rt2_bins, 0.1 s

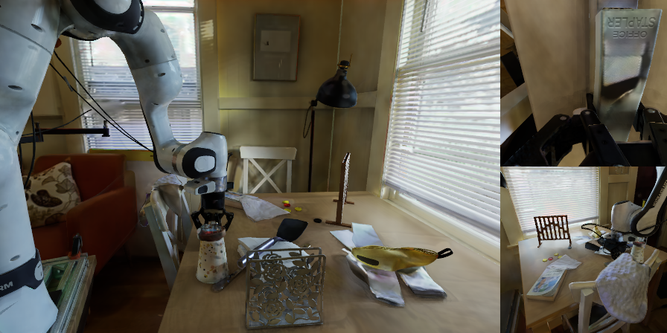R 438 205 17, -4 -1 -100, 91 -41 -3, 35. Camera 250 -526 424, 39 89 -21, 92 -40 1

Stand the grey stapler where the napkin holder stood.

0 128 128 128 128 128 128 255
